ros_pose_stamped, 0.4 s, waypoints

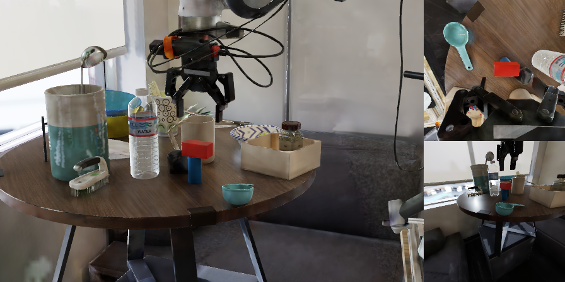R 546 184 139, 2 0 -100, 98 -22 2, 88. Camera 215 1449 461, 23 -94 -27, -97 -23 -1
pose: {position: {x: 0.5462, y: 0.1835, z: 0.1395}, orientation: {x: 0.779, y: 0.626, z: 0.005, w: 0.007}}
gripper: {position: 0.0882}

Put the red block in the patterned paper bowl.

pose: {position: {x: 0.5507, y: 0.1861, z: 0.0825}, orientation: {x: 0.785, y: 0.619, z: 0.000, w: -0.001}}
gripper: {position: 0.0879}
